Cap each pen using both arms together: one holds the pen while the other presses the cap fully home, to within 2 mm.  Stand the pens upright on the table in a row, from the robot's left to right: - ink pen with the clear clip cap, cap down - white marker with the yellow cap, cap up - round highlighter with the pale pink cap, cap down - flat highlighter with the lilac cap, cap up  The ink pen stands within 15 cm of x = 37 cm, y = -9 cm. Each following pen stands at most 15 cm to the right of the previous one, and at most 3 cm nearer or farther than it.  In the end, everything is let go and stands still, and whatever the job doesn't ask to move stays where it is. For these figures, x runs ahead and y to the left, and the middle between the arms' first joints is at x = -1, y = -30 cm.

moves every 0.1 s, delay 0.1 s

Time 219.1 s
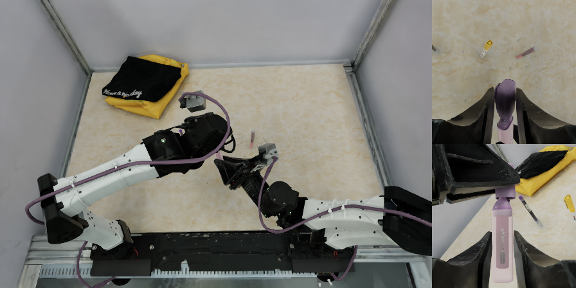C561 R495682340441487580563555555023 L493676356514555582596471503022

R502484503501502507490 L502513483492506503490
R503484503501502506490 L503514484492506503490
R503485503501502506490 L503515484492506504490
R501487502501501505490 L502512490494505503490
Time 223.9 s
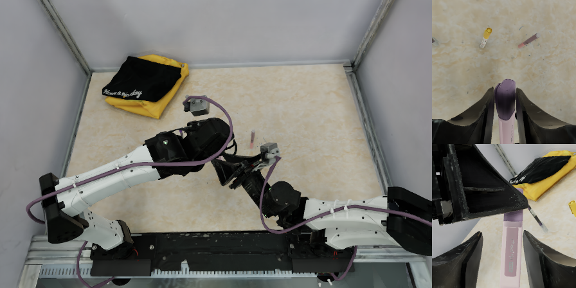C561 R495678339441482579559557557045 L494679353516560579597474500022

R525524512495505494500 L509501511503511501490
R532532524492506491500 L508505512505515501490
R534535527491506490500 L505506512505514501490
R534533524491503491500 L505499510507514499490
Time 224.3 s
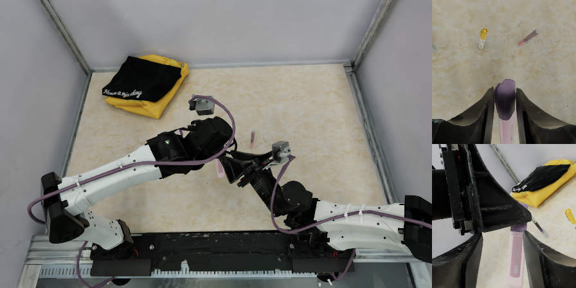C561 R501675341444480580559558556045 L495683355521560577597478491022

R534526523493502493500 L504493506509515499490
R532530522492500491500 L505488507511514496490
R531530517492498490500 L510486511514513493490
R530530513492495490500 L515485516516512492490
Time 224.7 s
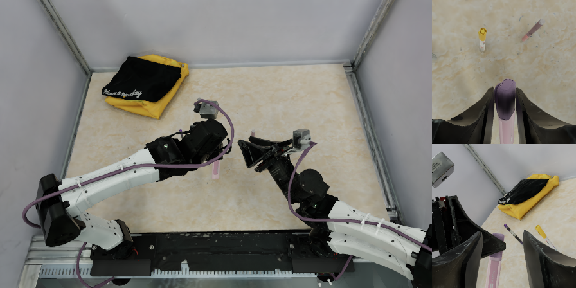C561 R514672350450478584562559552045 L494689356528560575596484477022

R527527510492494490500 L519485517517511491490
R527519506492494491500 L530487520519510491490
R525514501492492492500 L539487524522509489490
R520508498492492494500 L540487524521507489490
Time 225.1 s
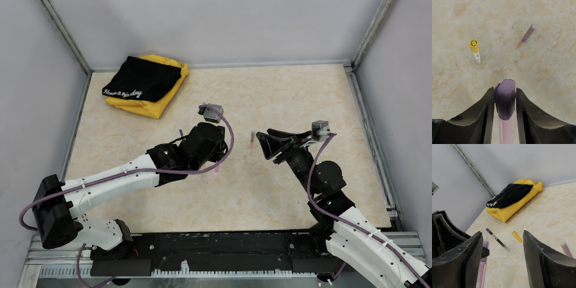C561 R527672356450480584566554552045 L498692359537551578593486465022

R518505494492493496500 L544492524521505490490
R513504491492492497500 L545491523521504489490
R513505490491493498500 L546487522521503488490
R516505492491495498500 L547487521522502488490
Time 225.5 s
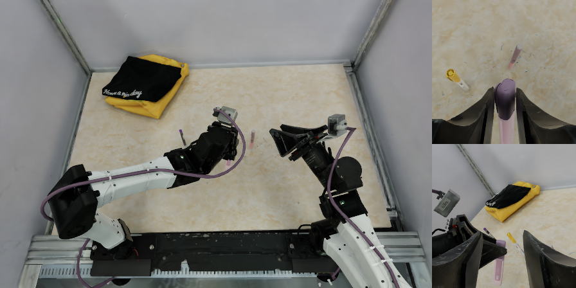C561 R535666354447479582566550556045 L508698366544539581590490457022

R514505491490496499500 L546486522522500488490
R511504491490495500500 L543484521522499488490
R511503491490496501500 L544483521522499487490
R512503491490496502500 L546477522523498485490
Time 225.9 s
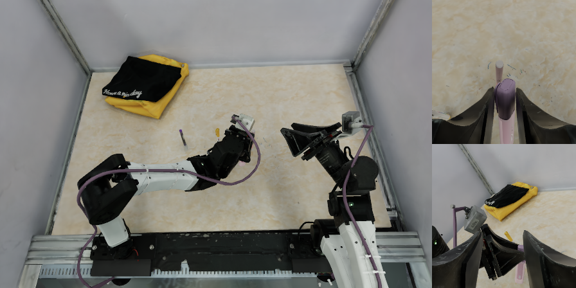C561 R540661352444480581566548557045 L520706370547528584588496452022

R512504491490497502500 L546470522523498483490
R512502491490497503500 L547469521524498482490
R511501491490497504500 L546471520524497483490
R511501493490497505500 L542471518523497483490
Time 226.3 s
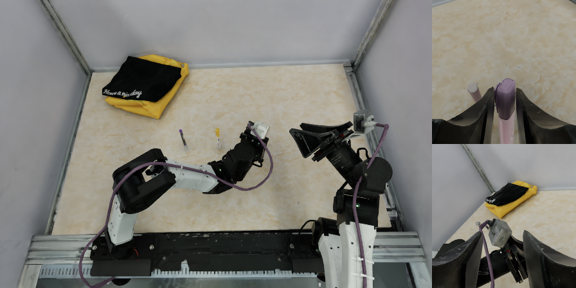C561 R545658349443482580567547558045 L533711376549512586587500450022

R511502494490497506500 L539474516524496484490
R510502496491497506500 L533474513523496484490
R510501498491498506500 L529472512522496484490
R508502500492499506500 L519471508517497486490
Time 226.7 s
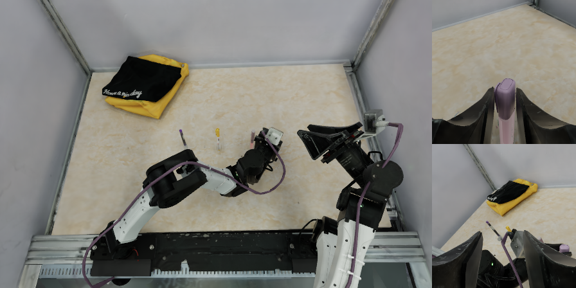C561 R549655346442483580566548558045 L545715381549494587587504451022

R508502502493499506500 L514472505513497487490
R509503503493500506500 L512476504510498489490
R510503505493501506500 L513479503508498490490
R511504506493501506500 L512483502506499491490
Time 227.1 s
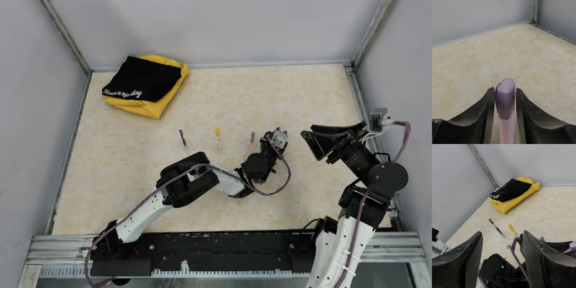C561 R550653345440484579565548559045 L549715384547482587588505454022

R509503505493501506500 L511485501505499492490
R509504506494502507500 L509484501504499492490
R509504506494502507500 L508487500504500493490
R509504507494503507500 L507490500503500494490
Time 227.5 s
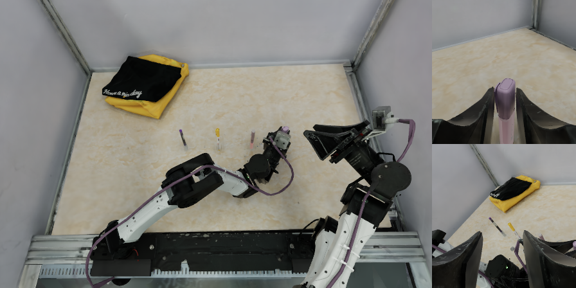C561 R551652344439485578564548560045 L551715385545479587589504454022

R511505508493503507500 L507492499503500494490
R510507509493503508500 L506492499502500495490
R510506509493503508500 L505492499502500495490
R508506508494503508500 L504492498501500496490
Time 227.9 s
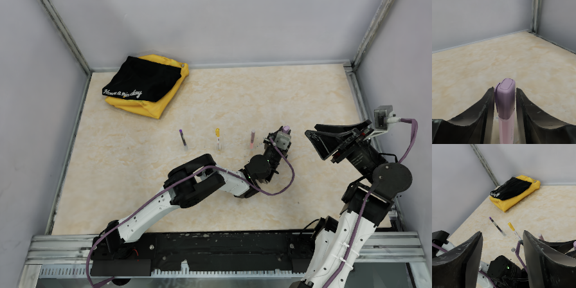C561 R552652344439485578564548560045 L552715385545477586589503455022

R508507508494504508500 L504492498501500496490
R509508508493504508500 L505492498501500496490
R509508509493504508500 L505492498501500496490
R509508509493504508500 L504492498501500496490
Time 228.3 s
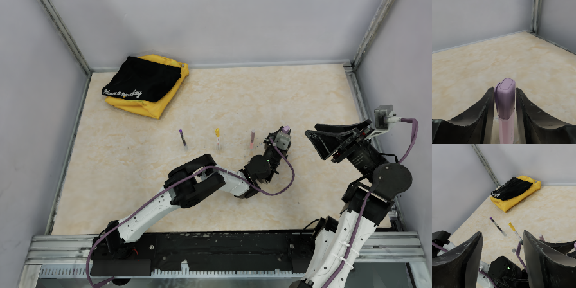C561 R552652344438485577564548560045 L552715385544476586589503455022

R507508508494503507500 L502493499501500497490
R506506506496503505500 L501493500
R504504504498503503500 L500493501
R503504503 L500494501
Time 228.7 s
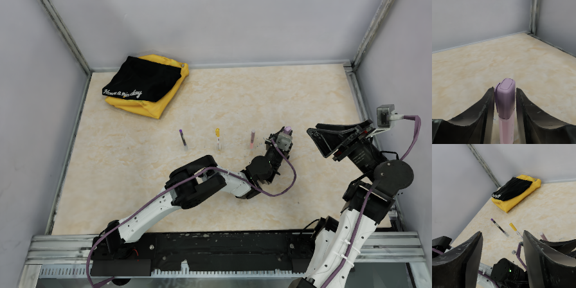C561 R553653346441486579562554556045 L554714384544475586589502455022

R501503501 L499496501
L499497501
L499498501
R498499498
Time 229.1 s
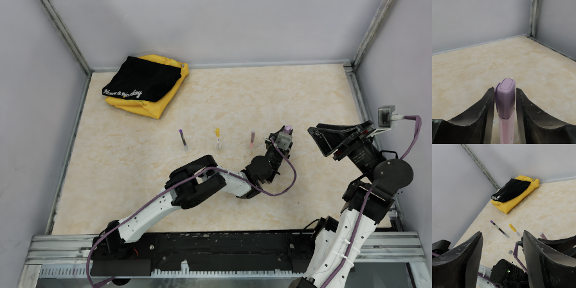C561 R554654347443486581562557554045 L554713384544474586589501455022

R498499498
hold
hold
hold
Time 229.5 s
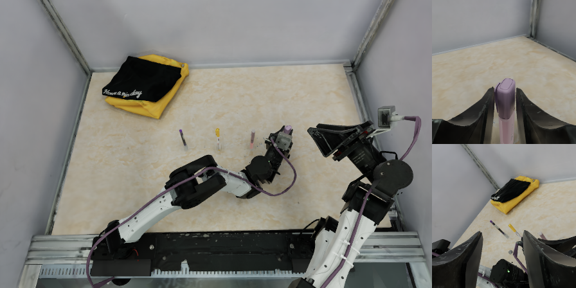C561 R554653346443486581563556554045 L554713384544474586589501455022

hold
L500502500
L501504498499501500490
L502505498
L501507499
L501508499
L501509499
L501510499
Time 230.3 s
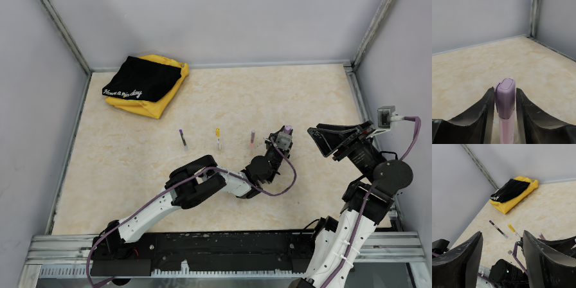C561 R554653346443486581563555555045 L554713384544474586589501455022

L501511499
L501510499
L501508499
L502506499500501499530
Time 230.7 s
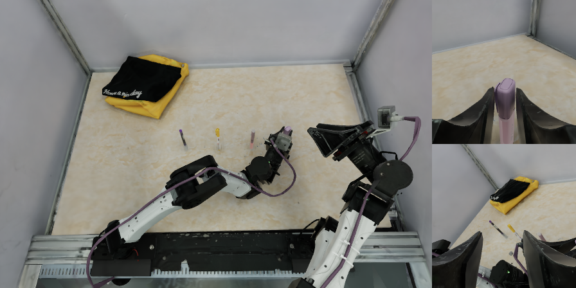C561 R554653346443486581563555555045 L553714384544475586589501455022

L502505499500501499530
L502505499500501499528
L502504499
hold
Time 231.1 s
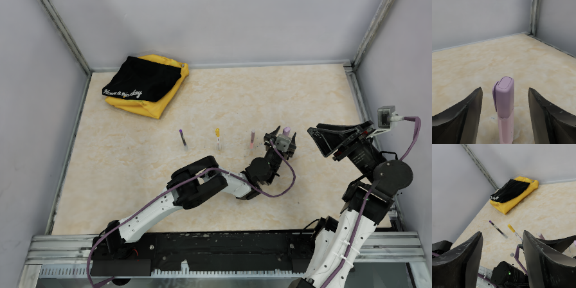C561 R554653346443486581563555555045 L553716384544474586589501455050

L501498499
L501499499
L498501494
L495503489
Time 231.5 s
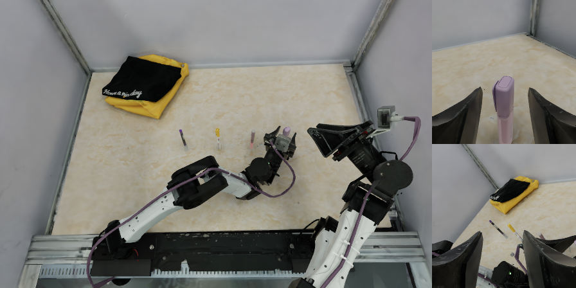C561 R554653346442486580563555555045 L554716384544474586589500455050

L491502481
L488501475
L489497478
L488485481
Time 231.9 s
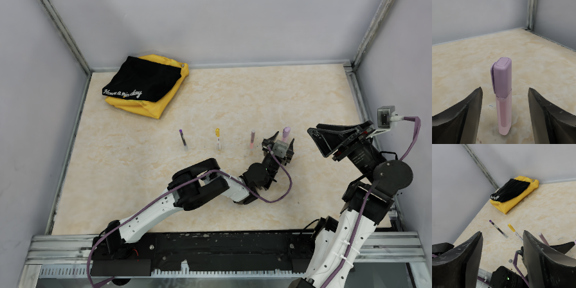C561 R554653346442486580563555555045 L552721380546476585588502453050

L488473486501498497500
L486470488501497497500
L488470489502497497500
L489473490502497497500
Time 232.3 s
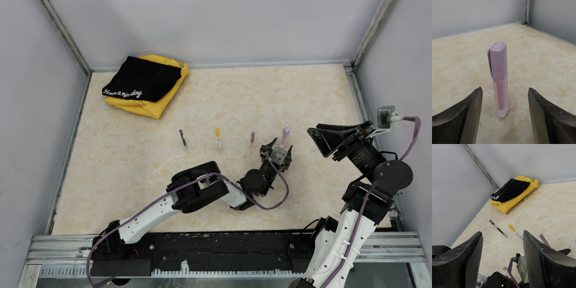C561 R554653346442486580563555555045 L550721375547477585588501452050

L490478492501497498500
L489481493501497500500
L489480492501497500500
L489479492501497499500
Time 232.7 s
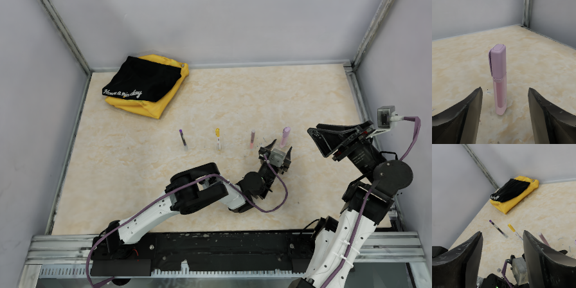C561 R554653346442486580563555555045 L549720373547476585588500452050

L491479494502497499500
L492480496502497499500
L492481498502497500500
L492482499502497500500
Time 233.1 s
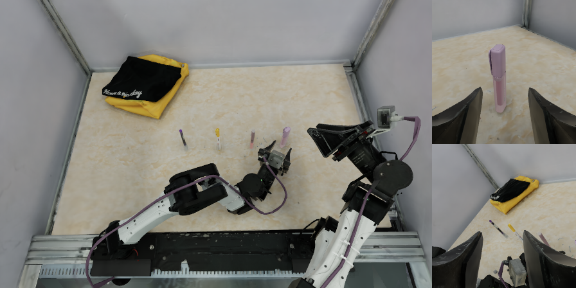C561 R554653346442486580563555555045 L549719371547476585588500452050

L493482499501497500500
L493481499501497499500
L494482499
L497487499
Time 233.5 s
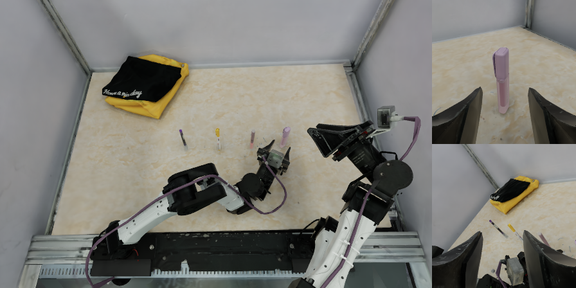C561 R554653346442486580563555555045 L547716371545475586588500453050

L498497499
L499505499
L500508500
L501506500
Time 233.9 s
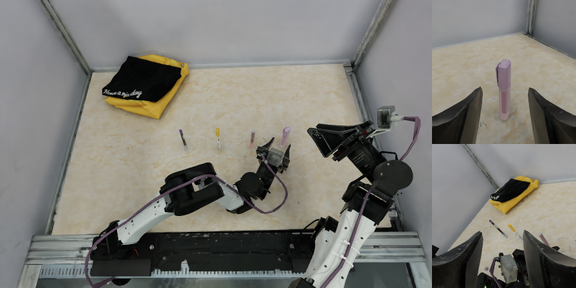C561 R554653346442486580563555555045 L547713371544474586589499455050

L501505500
L501505500
L501505500
L501504500
L501504500
L501504500
L501504500
L501504500
L501504500
L501504500
L501504500
L501504500
L501504500
L501503500
L501502500
hold
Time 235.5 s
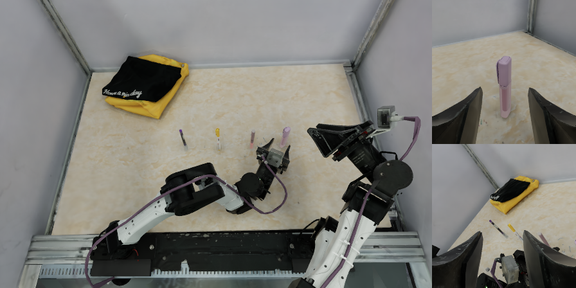C561 R554653346442486580563555555045 L547714371544474586589500455050

done
